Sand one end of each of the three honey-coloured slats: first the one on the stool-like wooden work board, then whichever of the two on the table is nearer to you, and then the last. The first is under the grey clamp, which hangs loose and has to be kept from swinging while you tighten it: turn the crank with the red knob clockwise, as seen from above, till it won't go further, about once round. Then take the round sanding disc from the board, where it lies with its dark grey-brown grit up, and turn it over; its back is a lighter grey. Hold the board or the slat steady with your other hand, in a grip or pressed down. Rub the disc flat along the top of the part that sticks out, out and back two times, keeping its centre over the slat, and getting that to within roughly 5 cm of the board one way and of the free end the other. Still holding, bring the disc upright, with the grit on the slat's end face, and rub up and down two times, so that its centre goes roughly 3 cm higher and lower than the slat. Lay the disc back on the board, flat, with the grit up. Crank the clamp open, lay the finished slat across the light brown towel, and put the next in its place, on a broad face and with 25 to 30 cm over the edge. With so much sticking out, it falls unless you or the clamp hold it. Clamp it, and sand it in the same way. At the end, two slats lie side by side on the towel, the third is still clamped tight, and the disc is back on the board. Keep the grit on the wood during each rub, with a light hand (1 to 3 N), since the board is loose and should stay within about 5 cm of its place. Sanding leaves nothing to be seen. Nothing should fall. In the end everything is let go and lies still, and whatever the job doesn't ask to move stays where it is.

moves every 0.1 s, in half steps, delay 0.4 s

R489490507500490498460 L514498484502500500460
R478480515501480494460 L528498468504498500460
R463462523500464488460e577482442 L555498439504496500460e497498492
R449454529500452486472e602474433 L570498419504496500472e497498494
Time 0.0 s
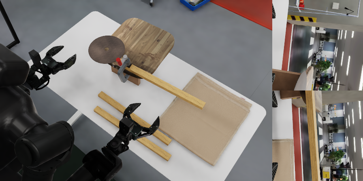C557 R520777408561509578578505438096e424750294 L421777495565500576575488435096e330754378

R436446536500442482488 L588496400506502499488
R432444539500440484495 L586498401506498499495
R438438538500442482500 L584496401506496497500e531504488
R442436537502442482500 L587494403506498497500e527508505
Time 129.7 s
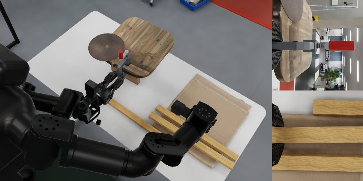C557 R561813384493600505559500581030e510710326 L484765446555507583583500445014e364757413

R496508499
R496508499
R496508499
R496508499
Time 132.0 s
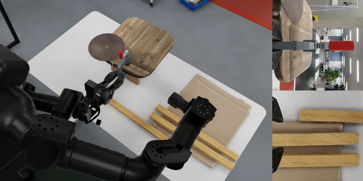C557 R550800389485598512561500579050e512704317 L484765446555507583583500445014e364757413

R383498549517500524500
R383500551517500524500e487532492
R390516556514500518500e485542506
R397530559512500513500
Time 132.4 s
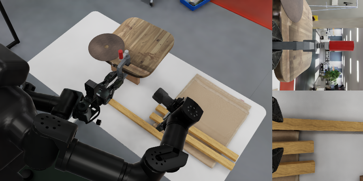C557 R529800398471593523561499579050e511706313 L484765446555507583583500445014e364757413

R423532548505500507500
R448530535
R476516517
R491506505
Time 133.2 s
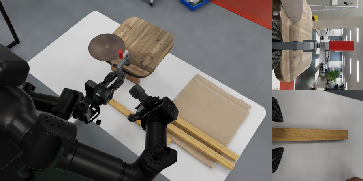C557 R495808416455582536562500578050e507717317 L484765446555507583583500445014e364757413

R496512502
R494526503
R492536499
R494538499
R498536498
R500534498
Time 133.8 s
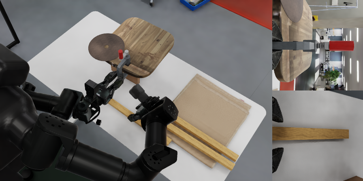C557 R495809416455582536562500578050e507718317 L484765446555507583583500445014e364757413

R500520498
R498506498
hold
hold
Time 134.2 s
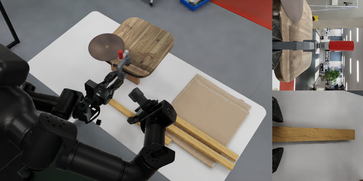C557 R495815417455582536562500578050e505720319 L484765446555507583583500445014e364757413

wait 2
R500500500500500500460
R500500500500500500460
R502500500500500500460
R502500500500500500472
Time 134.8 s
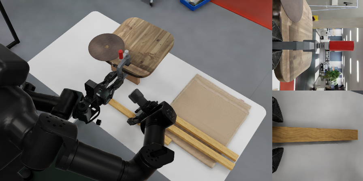C557 R494818416455582536562500578050e505722320 L484765446555507583583500445014e364757413

R500500500500500500472
R500500500500500500472
R504476498
R507454493
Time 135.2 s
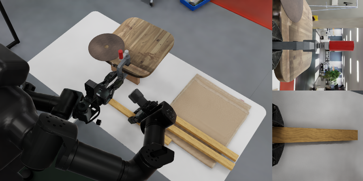C557 R494818416455582536562500578030e505721320 L484765446555507583583500445014e364757413

R534424484
R557410473502498500490
R594432458504498498490
R611458450504496498490
R623474438502498498490
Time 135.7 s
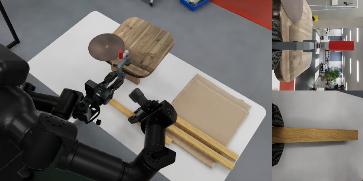C557 R495812414455582535562501578030e506719317 L484765446555507583583500445014e364757413

R626474442501498496490
R620462445
R613448452
R589414471504504500490e506484499
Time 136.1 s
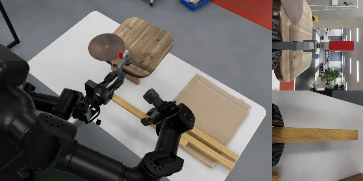C557 R512801405453581534559500581030e509712312 L484765446555507583583500445014e364757413

R568388483504508498490e508470481
R546368500504510498490
R531364506504510500490
R523396554504504500490
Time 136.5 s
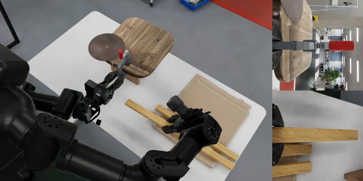C557 R534793393454582533558500581030e510709313 L484765446555507583583500445014e364757413

R524430592502504498490
R498470615504500500490
R487492606504496500490
R475508576
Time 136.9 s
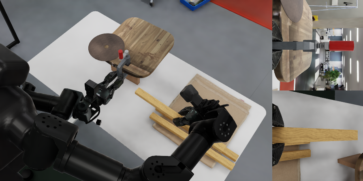C557 R543769392456582537564499577030e511702310 L484765446555507583583500445014e364757413

R469504556500496500490
R485500524
R492498513
hold
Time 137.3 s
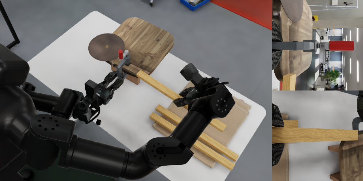C557 R543765412457582537563498577030e513703324 L484765446555507583583500445014e364757413

hold
hold
hold
hold
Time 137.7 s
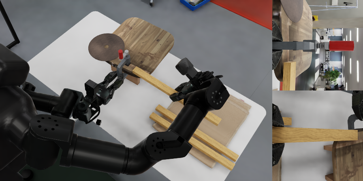C557 R540765417456582537562498578030e512704328 L484765446555507583583500445014e364757413

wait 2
R491504509502498500490
R482508516502496502490
R465510529
R458510535500496502490
R451506540500494502490
R447504543498494502490
R447502545500494500490
R447498547
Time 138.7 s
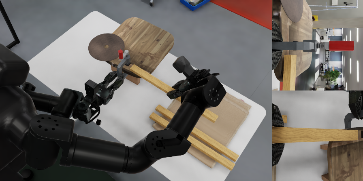C557 R536766421455581537561498579030e512705330 L484765446555507583583500445014e364757413

R456502536500496500490 L500504500
R463506527 L500510500
R482504514 L500514500
R492502503 L500514498
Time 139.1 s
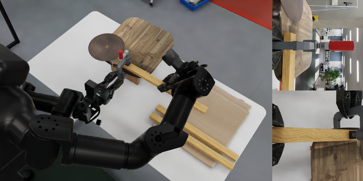C557 R526767430454581536559498581030e511706334 L484765446555507583583500445014e364757413

L500508496
L501506496
L501504496
L501504496
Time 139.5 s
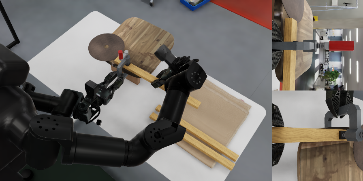C557 R520768435453581535557498582030e510707337 L484766447555506583583500445014e364757413

L501504496
L501504496
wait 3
R502498500500500500521
R500496500500500500521
R500496500500500500519
R500496500500500500509
R504476498
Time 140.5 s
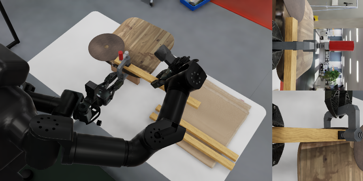C557 R520768435453581535557498582030e510707337 L484767446555506583583500445014e364757412

R507456495
R500420496506506503500
R489398495513510508500
R459414497529522519500
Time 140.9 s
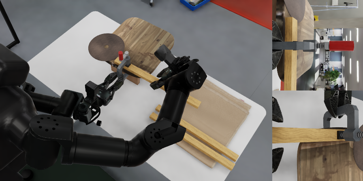C557 R520767435453581534557498582050e511707336 L484767446555506583583500445014e364757412

R432438501540532527500
R416464488538534532500
R412466491538534533500
R414468491538534533500e468506389
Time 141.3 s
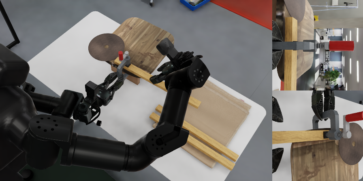C557 R519754434451578539560497580050e512703331 L484767446555506583583500445014e364757412

R414470489538532533500e466498404
R414480509532526528500
R419496528523522523500
R436500548514512514500
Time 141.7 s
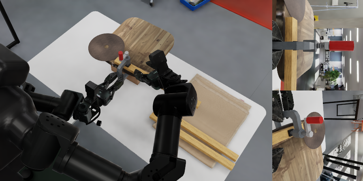C557 R503740435454545577583491555050e509705304 L484767446555507583583500445014e364757412

R452512554505502507500
R473508556
R480506551
R490502530
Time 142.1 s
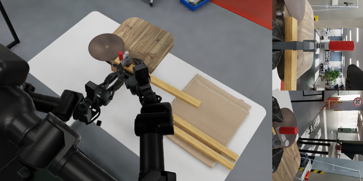C557 R490734439465520591593496537050e504708294 L484767446555507583583500445014e364757412

R495500511
hold
hold
hold
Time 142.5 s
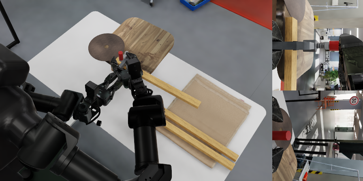C557 R483737449465517592593498536050e503718303 L484767446555507583583500445014e364757412

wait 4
R500498500500500500460
R500498500500500500460
R500500500500500500460
R500500500500500500477
R500500500500498500484
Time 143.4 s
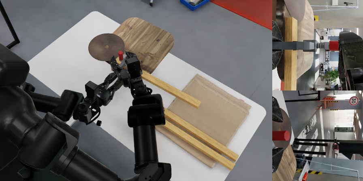C557 R483737450465517592593498536046e503719304 L484767446555507583583500445014e364757412

R500500500500498500484
R500500500500500500484
R495500505
R489500507 L498498500
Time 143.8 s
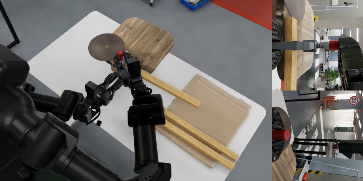C557 R483737450465517592593498536018e503719304 L484767446555507583583500445014e364757412

R484498516
R481498523 L500498502
R482498532 L500498502
R485496538 L498496500
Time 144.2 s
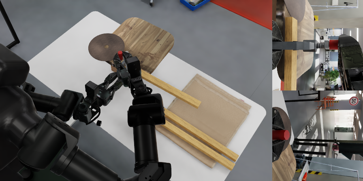C557 R482737451465516592593498536018e503720305 L484767446555507583583500445014e364757412

R493496543
R501496544 L500496502
R515496540
R523496537 L500496500
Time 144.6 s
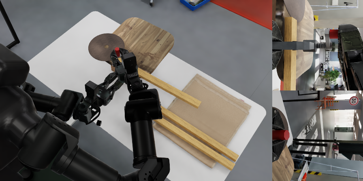C557 R479736456465517592593498536018e502722309 L484767446555507583583500445014e364757412

R532496532
R537496526 L500496500
R544496515
R547496506 L500496500
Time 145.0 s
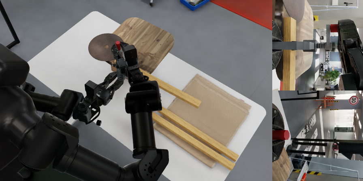C557 R480736464465517592593498536018e502725317 L484766446555507583583500445014e364757412

R550496496
R551496488 L500496502
R547496474 L500496502
R542496467 L498496502
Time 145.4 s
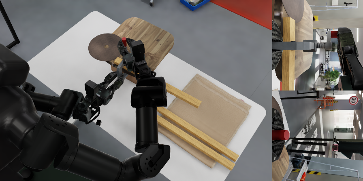C557 R487735468464516592593498537018e503725322 L484765446555507583583500445014e364757412

R529498458 L499498504
R519498455e497496460 L499498504
R504500453e497496456 L499498504
R494500454 L499500504
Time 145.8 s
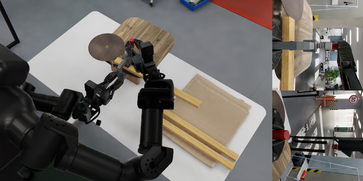C557 R494735466464516592593498536018e504723321 L484765446556507583583499444014e364757412

R481502458 L499500504
R473502459 L499500504
R462502467
R454502473
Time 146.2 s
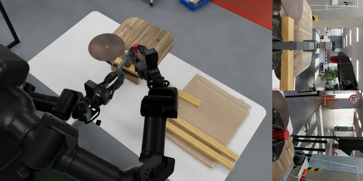C557 R498734457465516592593498536018e504721312 L484765446556507583583499444014e364757412

R446502485
R441502493
R448502502
R457502507
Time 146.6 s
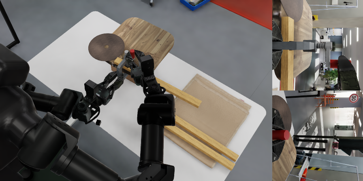C557 R495734450466517593594498534018e503719305 L484765446556507583583500444014e364757412

R471500510
R479500511
R489500505
R494500503
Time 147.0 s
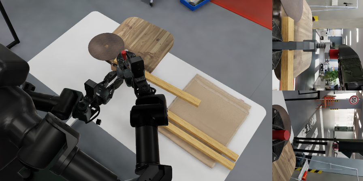C557 R485734449465517592593498535018e503719303 L484764447555507583583500445014e364757413

R496500500
R496500500
R496500500
R496500500
